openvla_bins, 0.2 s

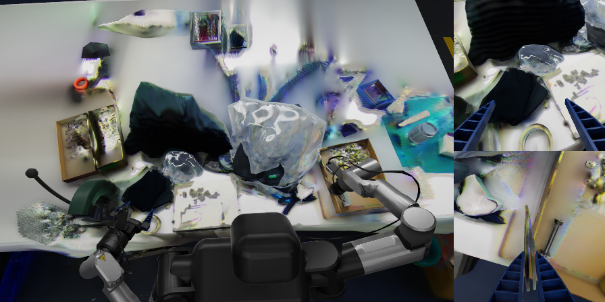R 511 183 1207, 7 33 94, 87 -48 10, 14. L -371 245 1104, 26 -52 81, 95 29 -12, 102. Camera 1328, -1 -36 -93

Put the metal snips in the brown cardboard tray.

171 123 130 131 142 153 0 128 128 128 128 128 128 255
